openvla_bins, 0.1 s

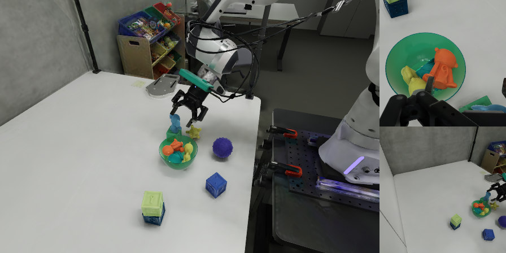R -42 -22 800, -56 82 12, -72 -55 42, 86. Camera 663, 0 -76 -65

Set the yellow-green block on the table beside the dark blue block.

122 141 112 136 123 117 234
